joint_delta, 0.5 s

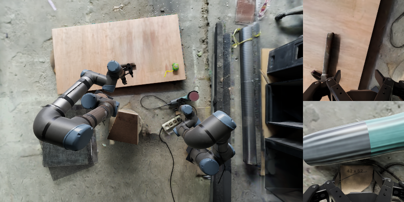R joints -25 -134 -137 1 90 30, 283 -180 -13, -1 0 -100, 57 -82 0, 88. L joints -80 -74 -151 -45 90 52, 284 392 210, 1 0 -100, -67 -74 -1, 87. Camera 181 68 1331, 3 2 -100, 47 -88 -1

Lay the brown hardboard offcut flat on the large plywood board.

R496503505495498490500 L500500500500500500501
